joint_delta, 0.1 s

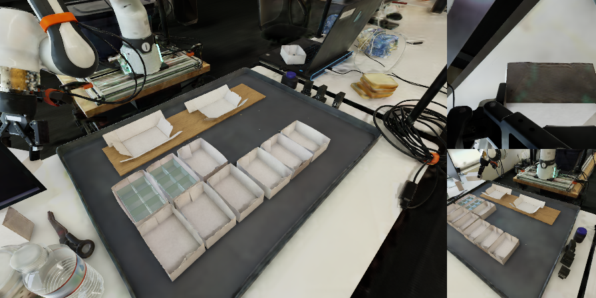R joints -84 32 25 -143 9 209 -23, 296 -502 51, 34 -46 -82, 80 60 0, 84. Camera 919 -362 469, -52 47 -72, 66 75 1

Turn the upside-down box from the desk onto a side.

R503494499497507496499460
